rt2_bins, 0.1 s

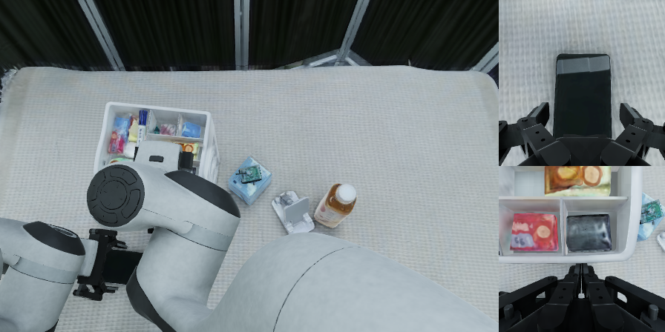R 363 140 183, 26 -1 -97, -4 -100 0, 1. L 239 288 25, -1 -38 -92, -100 5 -1, 85. Camera 173 -5 884, 36 1 -93, 6 -100 1

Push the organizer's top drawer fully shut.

0 128 128 128 128 128 128 255 128 128 127 128 128 128 1
